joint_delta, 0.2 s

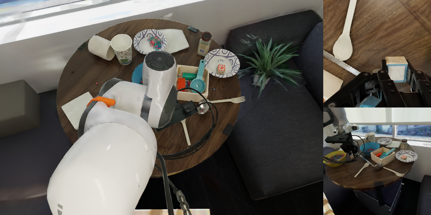R joints -6 -16 -8 -151 -2 137 -42, 405 -100 76, 2 1 -100, -48 88 0, 29. Camera 51 -113 861, 45 1 -89, 1 -100 0

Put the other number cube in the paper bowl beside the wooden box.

R496509503513489483507471
